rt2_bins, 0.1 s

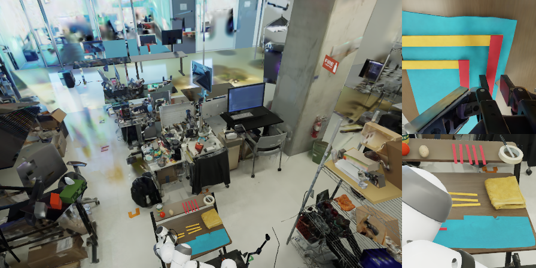R 574 224 26, 0 -37 -93, 100 0 0, 22. Camera -528 370 2040, 77 -27 -57, -33 -95 0

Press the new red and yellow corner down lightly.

0 129 132 130 139 128 129 191
